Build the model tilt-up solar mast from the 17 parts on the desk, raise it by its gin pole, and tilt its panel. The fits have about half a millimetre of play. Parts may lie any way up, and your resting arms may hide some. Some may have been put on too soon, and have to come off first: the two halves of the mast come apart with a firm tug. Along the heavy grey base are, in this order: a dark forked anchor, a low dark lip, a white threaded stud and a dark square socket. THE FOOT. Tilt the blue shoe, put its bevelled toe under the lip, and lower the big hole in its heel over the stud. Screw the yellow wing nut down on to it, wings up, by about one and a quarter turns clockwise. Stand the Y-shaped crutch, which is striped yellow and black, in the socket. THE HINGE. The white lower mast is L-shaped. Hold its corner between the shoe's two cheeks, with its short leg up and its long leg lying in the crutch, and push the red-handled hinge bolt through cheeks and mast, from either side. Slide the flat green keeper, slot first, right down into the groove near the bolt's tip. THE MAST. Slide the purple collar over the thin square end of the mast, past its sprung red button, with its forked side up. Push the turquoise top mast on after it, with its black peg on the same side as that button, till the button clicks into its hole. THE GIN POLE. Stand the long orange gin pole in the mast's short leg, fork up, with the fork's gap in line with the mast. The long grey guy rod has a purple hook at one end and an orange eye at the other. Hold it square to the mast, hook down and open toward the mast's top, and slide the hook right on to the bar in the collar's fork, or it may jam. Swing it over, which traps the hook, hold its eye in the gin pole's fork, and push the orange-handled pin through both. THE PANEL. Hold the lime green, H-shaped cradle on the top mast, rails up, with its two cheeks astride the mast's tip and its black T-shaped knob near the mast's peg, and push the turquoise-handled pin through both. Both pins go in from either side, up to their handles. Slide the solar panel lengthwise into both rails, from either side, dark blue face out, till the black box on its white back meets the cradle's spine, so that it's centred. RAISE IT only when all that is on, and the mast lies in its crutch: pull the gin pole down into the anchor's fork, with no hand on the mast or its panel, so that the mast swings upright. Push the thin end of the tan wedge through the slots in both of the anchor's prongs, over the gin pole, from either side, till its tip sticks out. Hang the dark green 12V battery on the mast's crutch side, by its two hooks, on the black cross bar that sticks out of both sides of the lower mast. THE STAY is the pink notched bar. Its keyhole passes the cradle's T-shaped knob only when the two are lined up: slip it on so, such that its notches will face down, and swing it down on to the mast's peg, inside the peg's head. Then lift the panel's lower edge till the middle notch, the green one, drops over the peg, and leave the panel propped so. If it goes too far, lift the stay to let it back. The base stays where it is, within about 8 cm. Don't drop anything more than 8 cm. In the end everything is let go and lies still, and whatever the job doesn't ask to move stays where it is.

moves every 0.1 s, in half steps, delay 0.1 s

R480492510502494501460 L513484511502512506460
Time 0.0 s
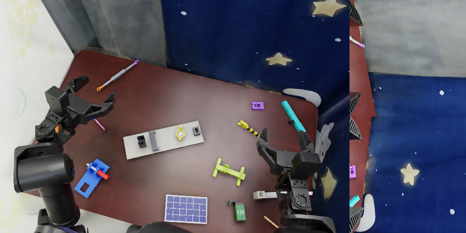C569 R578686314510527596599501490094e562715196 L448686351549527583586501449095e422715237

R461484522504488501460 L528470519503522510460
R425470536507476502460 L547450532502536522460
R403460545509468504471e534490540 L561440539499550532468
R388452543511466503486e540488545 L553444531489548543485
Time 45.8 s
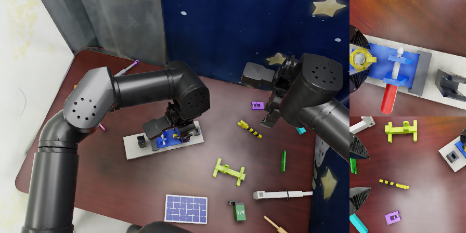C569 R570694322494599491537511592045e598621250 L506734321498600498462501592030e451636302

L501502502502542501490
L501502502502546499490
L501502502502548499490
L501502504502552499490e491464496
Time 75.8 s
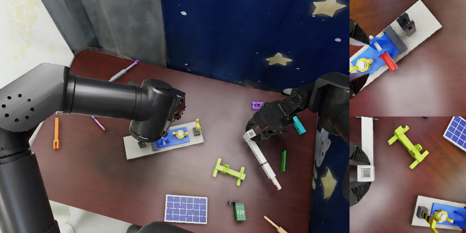C569 R564715318464592487462499593024e589617256 L495716322501600499544500590045e431613297

R501530606500568500490e490542522
R497532597501568502490
R499534590500568500490
R497534570500562500490
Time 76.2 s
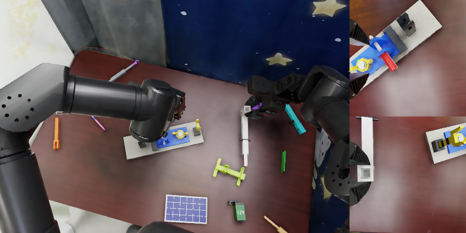C569 R565721340462592507514499599024e586624260 L495716322501600499544500590045e431613297

R497532553498558501490
R497536526498532501490
R496542507500508500490e504538505
R500534500e511534501
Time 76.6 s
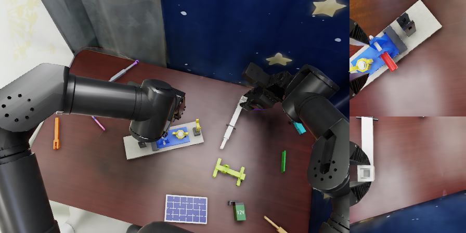C569 R564729349467592518545499589024e581628264 L495716322501600499544500590045e431613297

R496520499
R497506503
hold
hold
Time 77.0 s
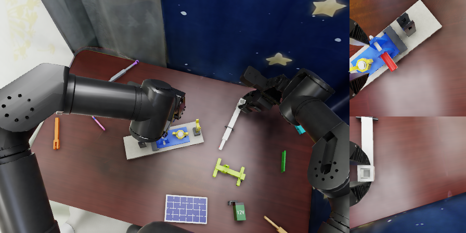C569 R564732349466592519546499589024e583632264 L495716322501600499544500590045e431613297

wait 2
R500500500500500500514
R500500500500500500514
R500500500500498500512
R500500500500498500505
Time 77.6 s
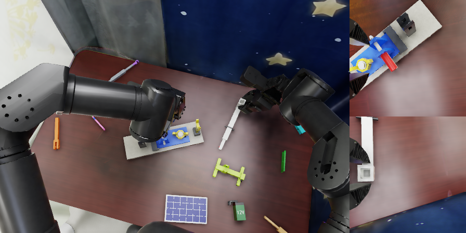C569 R564732350466592519546499589033e583632264 L495716322501600499544500590045e431613297

hold
hold
hold
hold
R507480494 L498500501493488498487
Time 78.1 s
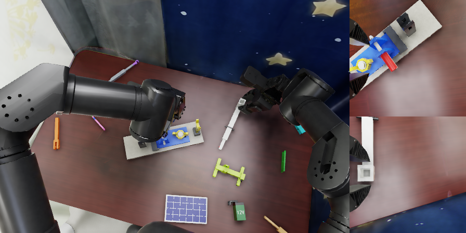C569 R564732350466592519546499589036e583632263 L495716322501600499544500590045e431613297

R514460490 L496502501488476495487
R512446484506516498500 L491502505479458493490
R503448476511532495500 L490502507474446491500
R480458473508546500500 L487500514474436489500
